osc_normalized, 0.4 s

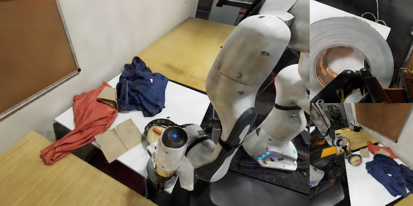R 398 258 30, 1 0 -100, -8 100 0, 37. Camera 408 506 719, 15 -71 -69, -96 -28 8

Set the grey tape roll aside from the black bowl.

[0.083, 0.327, 0.124, -0.002, 0.000, 0.004, 1.00]
